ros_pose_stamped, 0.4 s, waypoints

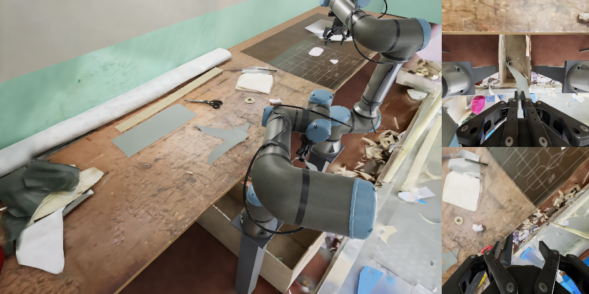R 246 -714 357, -1 0 -100, -70 -72 0, 87. L -7 14 163, 1 -3 -100, 0 -100 3, 9. Camera -257 819 962, 48 -54 -69, -75 -67 0
right_pose: {position: {x: 0.2461, y: -0.7138, z: 0.3572}, orientation: {x: 0.927, y: -0.375, z: -0.003, w: 0.001}}
right_gripper: {position: 0.0873}
left_pose: {position: {x: -0.0070, y: 0.0138, z: 0.1632}, orientation: {x: 1.000, y: -0.001, z: 0.006, w: 0.017}}
left_gripper: {position: 0.0089}

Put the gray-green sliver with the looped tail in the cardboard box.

right_pose: {position: {x: 0.2462, y: -0.7138, z: 0.3570}, orientation: {x: 0.927, y: -0.375, z: -0.003, w: 0.001}}
right_gripper: {position: 0.0876}
left_pose: {position: {x: 0.0242, y: -0.0724, z: 0.0182}, orientation: {x: 0.999, y: -0.037, z: 0.021, w: -0.024}}
left_gripper: {position: 0.0000}
